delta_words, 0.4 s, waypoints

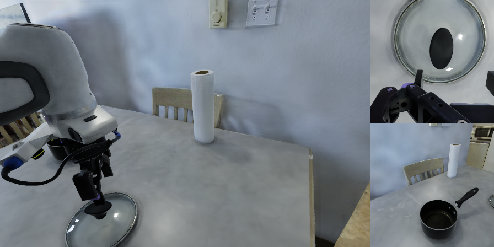R -218 328 313, 1 100 0, -16 0 99, 82. Camera 428, -3 47 88, 100 7 0

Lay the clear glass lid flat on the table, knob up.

R left 11 up 56 near 8 tipnear 1 cw 1 tipleft 1 open 6
